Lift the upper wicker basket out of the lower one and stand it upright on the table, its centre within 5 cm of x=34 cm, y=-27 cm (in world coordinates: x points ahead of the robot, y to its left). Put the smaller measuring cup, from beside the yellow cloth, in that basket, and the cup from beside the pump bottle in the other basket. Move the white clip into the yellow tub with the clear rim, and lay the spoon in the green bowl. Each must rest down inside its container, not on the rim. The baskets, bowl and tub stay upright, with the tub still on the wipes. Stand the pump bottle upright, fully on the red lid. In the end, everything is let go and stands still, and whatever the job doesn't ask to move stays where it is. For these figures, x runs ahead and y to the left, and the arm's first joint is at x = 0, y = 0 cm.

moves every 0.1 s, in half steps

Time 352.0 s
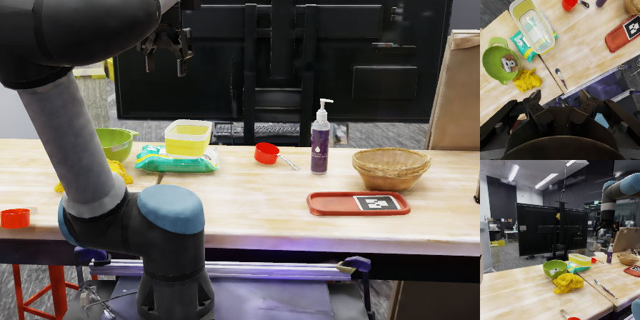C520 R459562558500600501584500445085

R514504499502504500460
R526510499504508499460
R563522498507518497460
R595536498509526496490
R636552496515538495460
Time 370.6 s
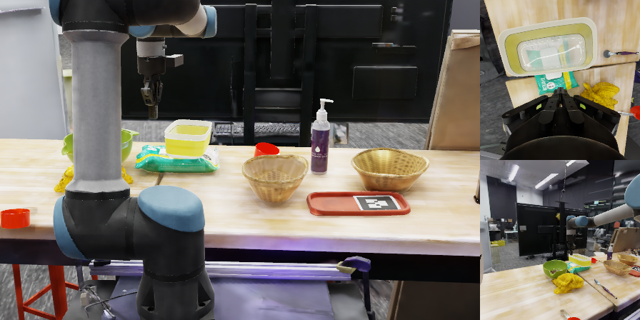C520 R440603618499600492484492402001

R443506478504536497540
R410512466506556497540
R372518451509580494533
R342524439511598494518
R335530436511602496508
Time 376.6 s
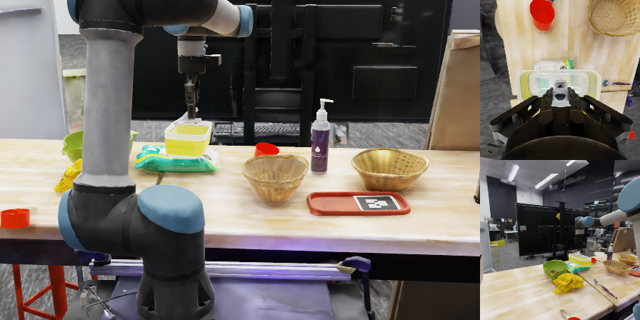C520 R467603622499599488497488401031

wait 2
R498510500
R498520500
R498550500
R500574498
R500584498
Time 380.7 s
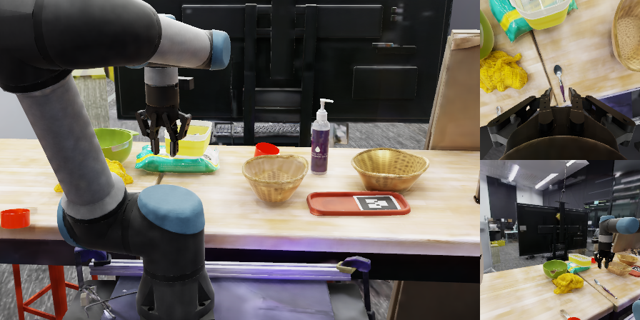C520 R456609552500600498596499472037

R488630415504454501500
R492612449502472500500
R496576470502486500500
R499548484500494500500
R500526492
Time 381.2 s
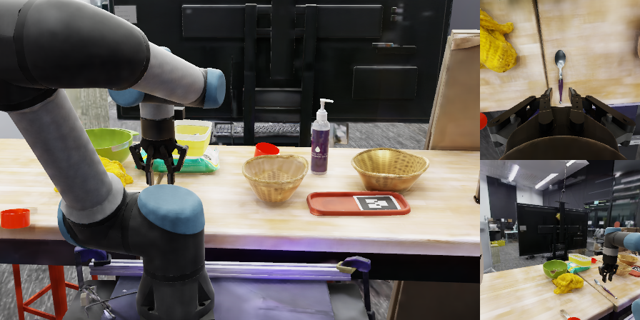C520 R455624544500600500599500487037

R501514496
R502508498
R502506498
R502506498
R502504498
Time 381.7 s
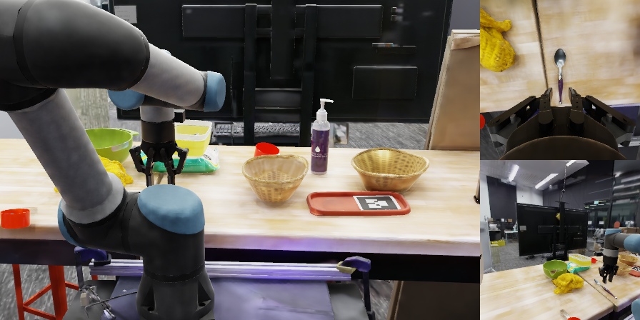C520 R455625544500600500599500487037

hold
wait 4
R498512502
R499524504
R499546504
R499564504
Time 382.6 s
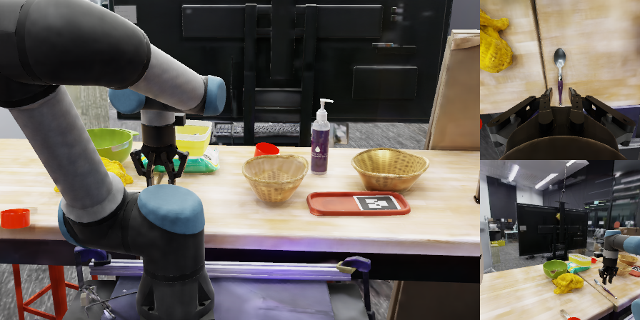C520 R455628544500600499599500487037

R498566502
R498562502
R498548500
R498536500
R498524498
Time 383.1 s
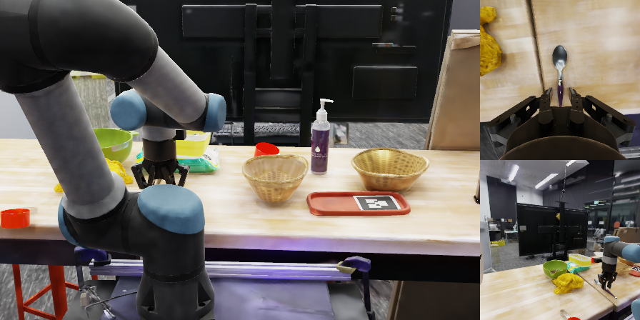C520 R455636544500600499599500487037

R498516498
R498508498500498500464
R498506500502498500464
R498502500500498500464
hold
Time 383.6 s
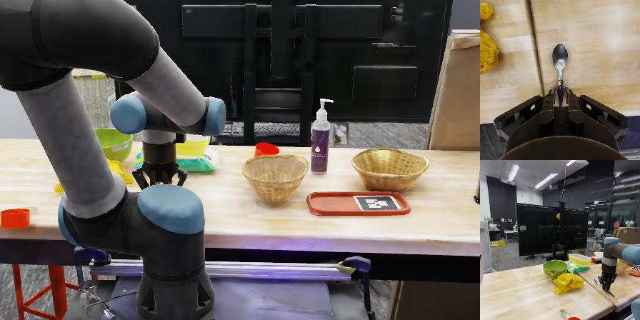C520 R455638544500600500599500488018

R500500500500500500479
R500498498500500500485
R500498498500500500485
R500486498500500500485
R500472500
R493438507
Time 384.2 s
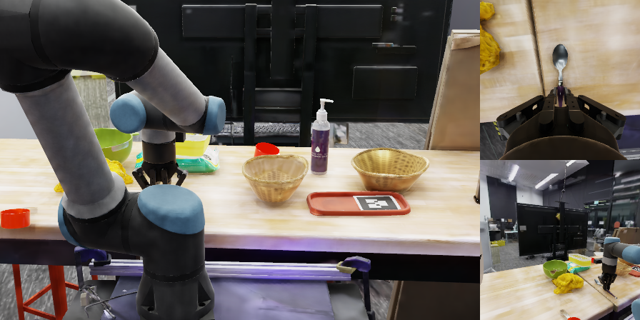C520 R455636544500600499599500488015

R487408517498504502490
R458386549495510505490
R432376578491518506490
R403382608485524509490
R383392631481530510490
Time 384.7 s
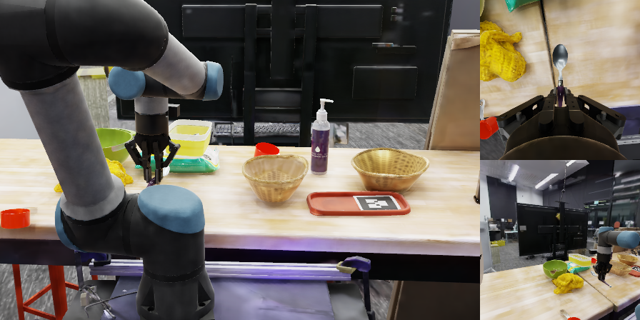C520 R448621552497600496598502482015

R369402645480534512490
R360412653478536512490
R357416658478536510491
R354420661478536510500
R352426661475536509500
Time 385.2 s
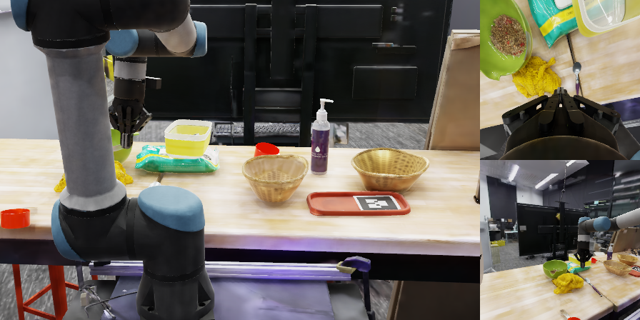C520 R428607574490598486593505464001

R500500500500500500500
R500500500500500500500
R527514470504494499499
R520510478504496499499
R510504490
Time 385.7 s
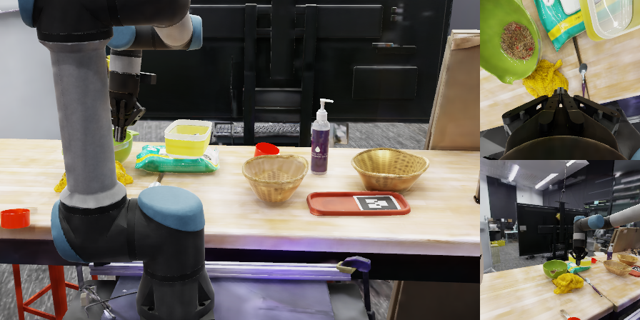C520 R425606577489598484592505462001

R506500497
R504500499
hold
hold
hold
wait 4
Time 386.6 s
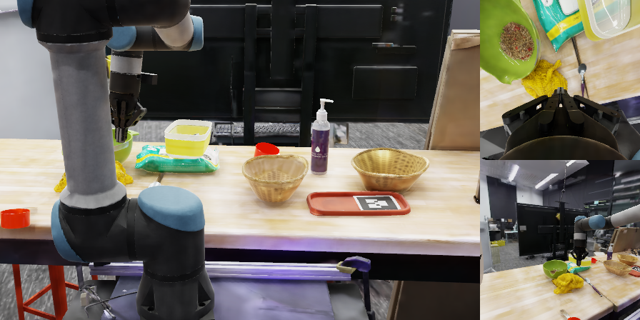C520 R426606577489598485592505462001

R505504493502498498539
R510510486504496497539
R527526462507492495539
R542540443513488493538
R561560415518482488524
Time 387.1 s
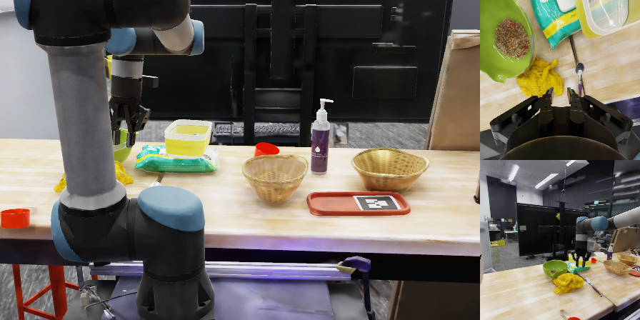C520 R429609573491599487594504465036

R576576396522478486509
R577584393522478486500
R574588398522480486500
R556578422516484489500
R540566443511488492500
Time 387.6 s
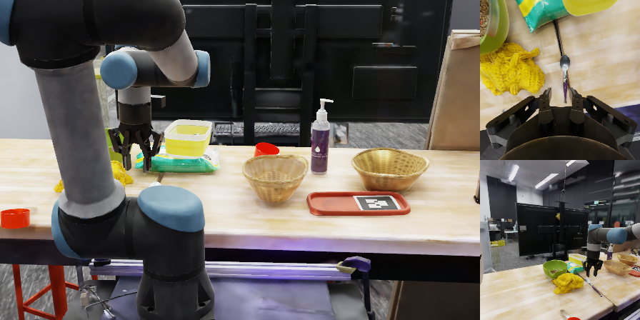C520 R439621559499600498597501475040

R524546465507492495500
R513530481
R506516491
R503508495
R502504498
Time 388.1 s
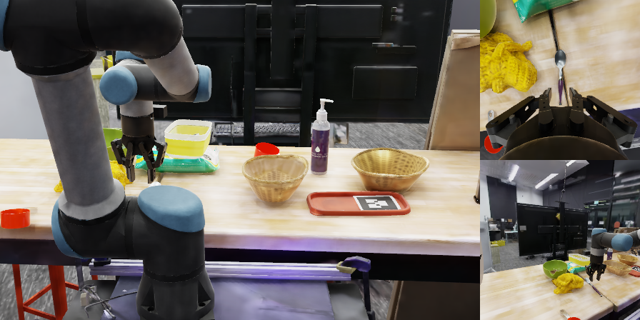C520 R442625555500600500598500478040

hold
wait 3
R500512500
R500526500500502500500
R500548500
R500566502
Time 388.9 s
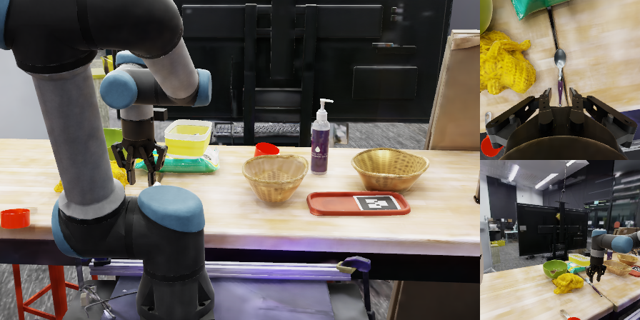C520 R442628555501600500597500478040

R500568500
R500564500
R500550500
R500538500
R500526500
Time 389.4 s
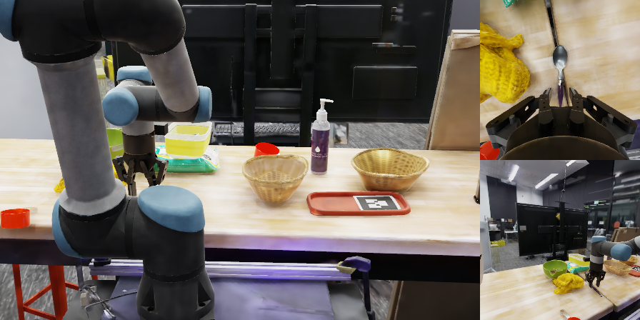C520 R442636555501600500597500477040

R500516500
R500510500498502500460
R500506500498502500460
R500504500498502500460
hold
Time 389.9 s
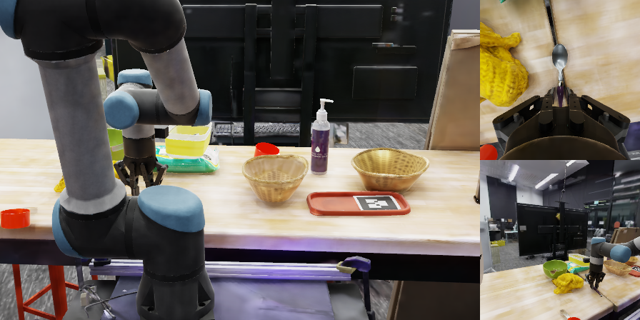C520 R442638555501600500597499477020

R498500500500500502475
R498498500500500502485
R498498500500500502485
R500498500500500500485
R500498498
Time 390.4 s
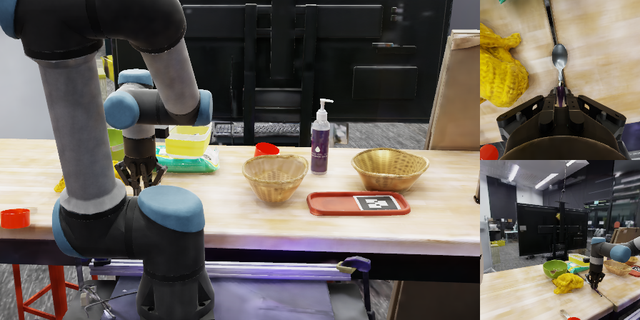C520 R442638555500600500597500476015

hold
R500484498
R500472500
R498434502
R497400505
R482362522498504502490
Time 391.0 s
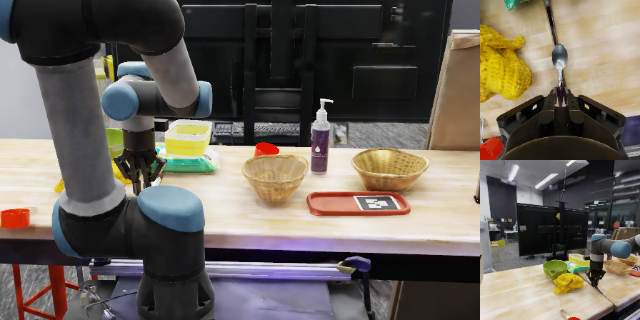C520 R442632555500600499597500476015

R469334539495508505490
R442334570489514508490
R419344597486520511490
R396376624480526512490
R379406643476530513490
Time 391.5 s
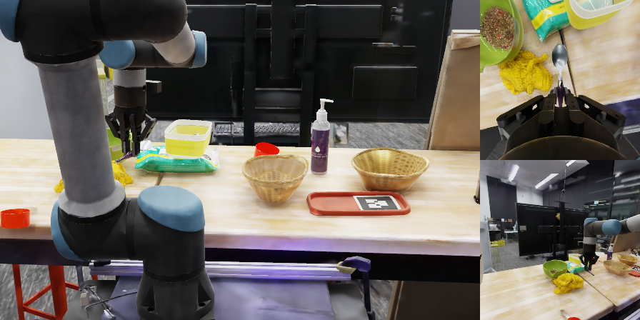C520 R433609566495600493595502469015

R365438656472532514490
R359462666470534514490
R355480668470536514490
R354490671468536512490
R362502661470534512490
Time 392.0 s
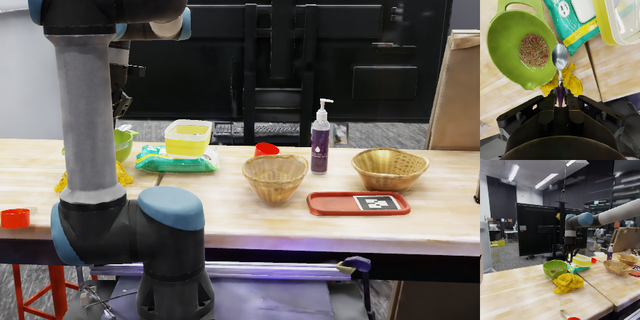C520 R413603590486597480588503452015

R372510649471530510490
R400520617477524506490
R425526586483518505490
R451522554488510502490
R472516532494506501490
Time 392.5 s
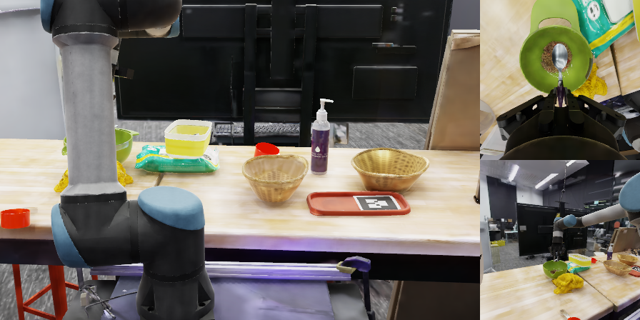C520 R399605606480594472582500442015

R483510518
R490506510
R493504505
R494504503
R496502503
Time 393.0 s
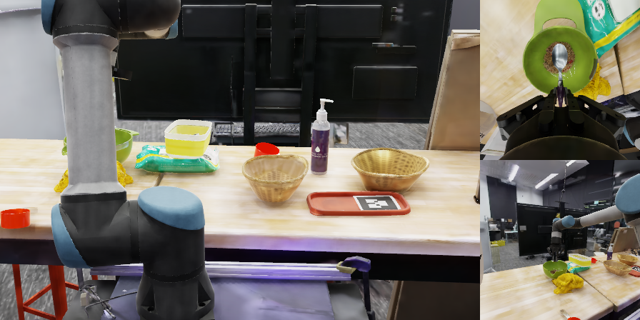C520 R397606608479593471581499441015

hold
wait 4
R502512500
R502524500
R502558498
R502588498
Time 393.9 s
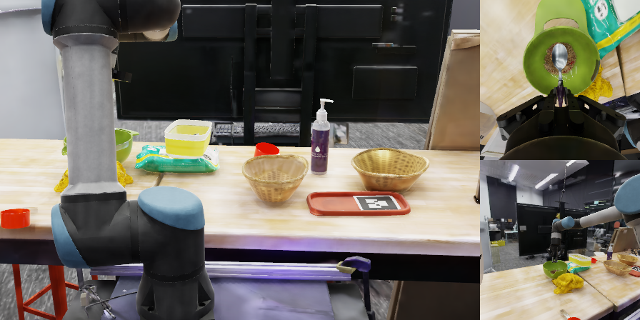C520 R397607609479593471581500441015

R502598498
R504602497
R503586495
R503572495
R503554495
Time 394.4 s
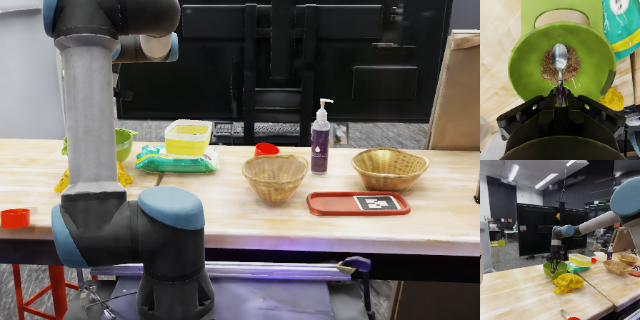C520 R397621609479593471581500441015

R504540497
R502526498
R502518498
R502510498498500500517
R503508495498500500517
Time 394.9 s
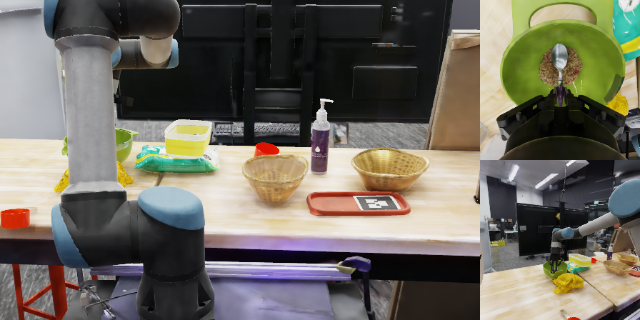C520 R397625609479593471581500441015

R503506495498500500517
R503506495498500500517
R504504497500500500509
R502504498
hold
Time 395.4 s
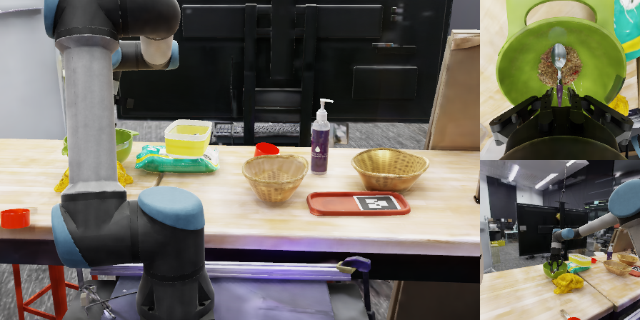C520 R397626608479593471581500441032

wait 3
R500496502
R500496502
R500496502
R500496502
R500496502
R503484506
R506472509
R508444509
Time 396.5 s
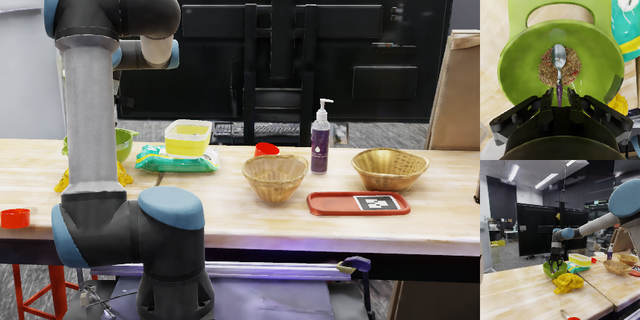C520 R398625609479593471581500441032

R507420507
R498414470502492500500
R487416433504486499500
R473438381508476498540
R463458340510468498540
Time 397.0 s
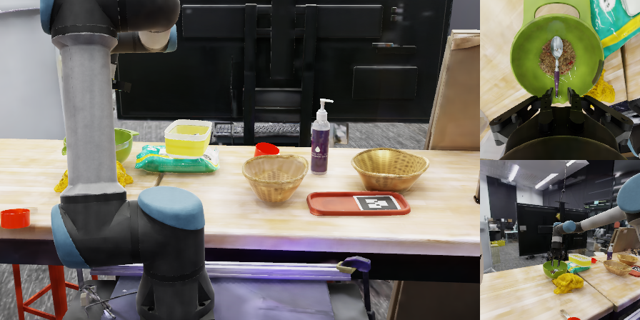C520 R397613603481594472583501445032

R455482309512462498540
R450500292512458498540
R448512282512456498538
R447520278511456496523
R449524276511456496513
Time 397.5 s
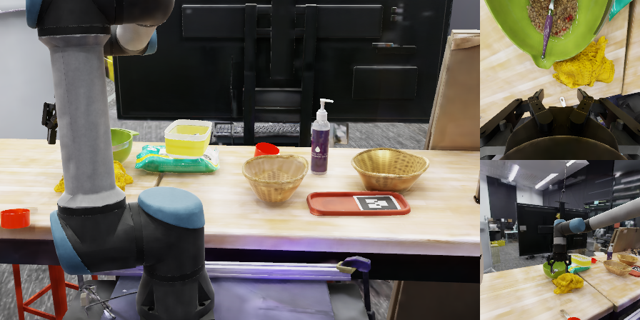C520 R389612573488596474593502464079

R449526276509456496512
R449530278509456496500
R449532278509456496500
R454536293507458495500
R457538307507462495500
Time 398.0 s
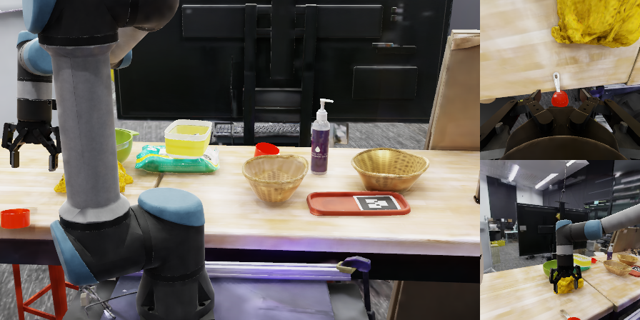C520 R381616540495597478599502485085

R469538347505470495500
R476538385504478497500
R486530425502486498500
R491522455500492498500
R497514476
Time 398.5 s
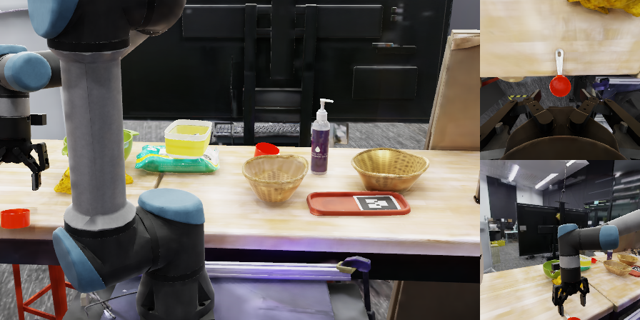C520 R378620525499598479600500496085

R499508486
R500506492
R501506494
R501504496
R500504498
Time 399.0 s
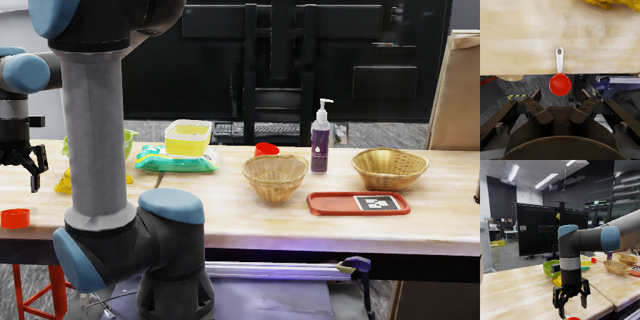C520 R378621523500598479600500497085

hold
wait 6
R500514500500498502500
R500528500500496502500
R501556496
R500578492500494502500
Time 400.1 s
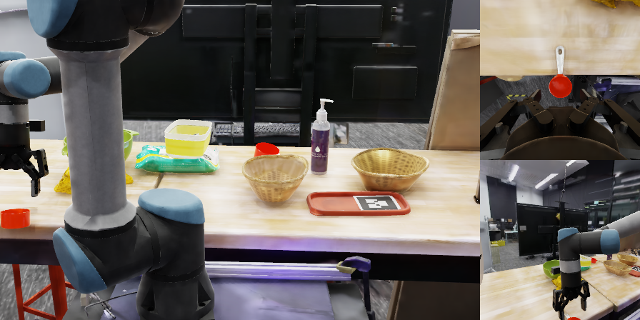C520 R378624523500598479600500498085

R502580489
R502574487
R500558488
R500544490
R500528492
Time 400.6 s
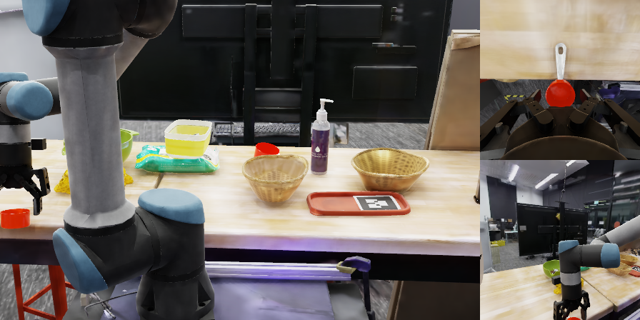C520 R378634522499598479600501500085

R501518494
R501510496500500500460
R499506496500500500460
R499502496500500500460
hold
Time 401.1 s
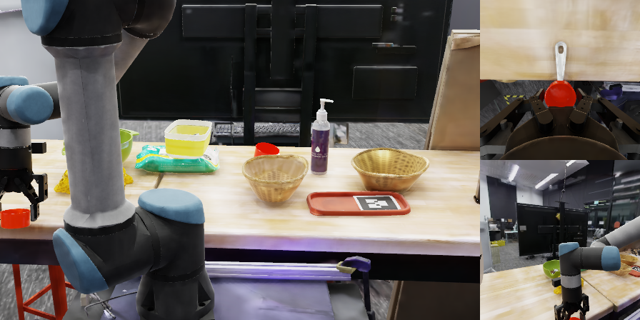C520 R378636521499598479600501500064

R500500498500500498460
R500500498500500500460
R500500500500500500460
R500500500500500500460
hold
R500486500
R500472500
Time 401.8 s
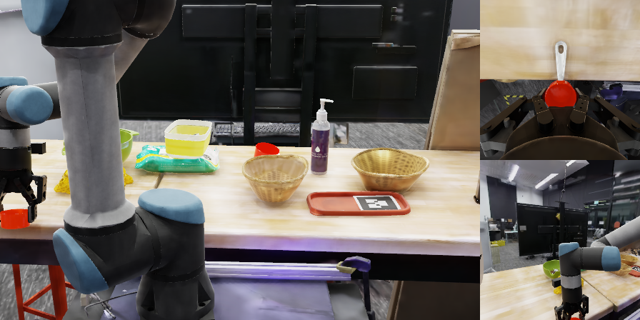C520 R378636521500598479600500500059

R511446504
R518422507
R561412521504502499490
R602408533506502499490
R648420547508504500490
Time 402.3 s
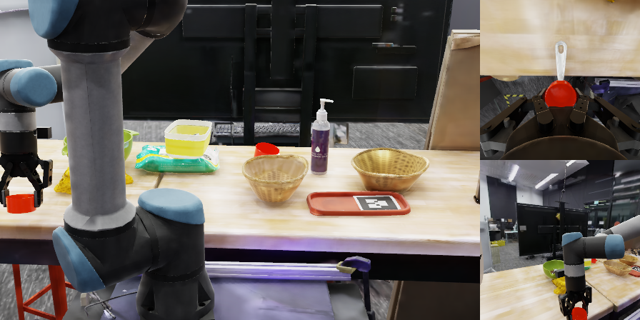C520 R384626522500598480600500499059

R680434555510504500490
R701450559510504500490
R711464561510506500490
R716472562510506498490
R720478562510506498490
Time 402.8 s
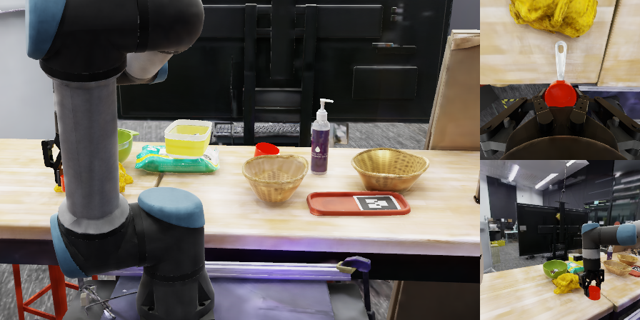C520 R413618532499599485600500497059

R719480560510506498490
R721480559510506498490
R721482559510504498490
R723482559510504498490
R723482559510504500490
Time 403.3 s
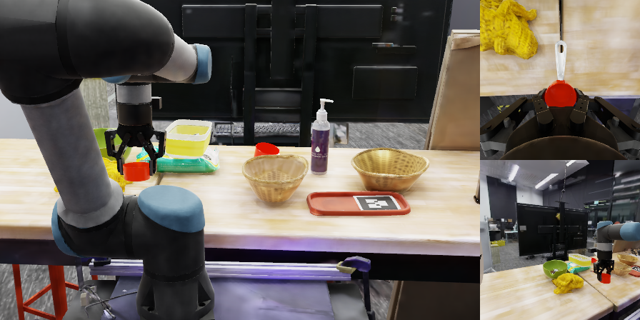C520 R442616541500599489600500494059

R723482559510506500490
R723484559510506500490
R724484561510506498490
R725484561510506498490
R726486562512506498490
